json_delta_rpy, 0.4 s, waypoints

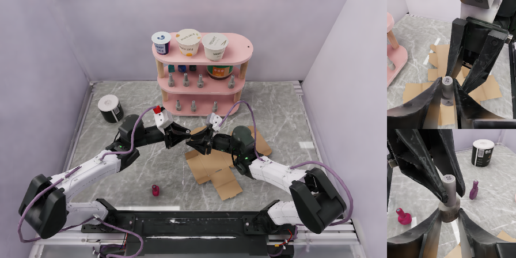R 250 -4 223, 28 96 3, 96 -28 -2, 25. L 254 5 265, 29 -96 -2, -96 -29 2, 17. Camera -187 -25 966, 54 1 -84, 1 -100 0

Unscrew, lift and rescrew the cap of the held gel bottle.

{"right": {"position": {"x": 0.6, "y": 0.9, "z": 0.7}, "rotation": {"roll": 0.1, "pitch": -0.2, "yaw": 4.2}, "grip": 0.00}, "left": {"position": {"x": -0.6, "y": -0.3, "z": -2.7}, "rotation": {"roll": -0.1, "pitch": -0.2, "yaw": -3.9}, "grip": 0.00}}
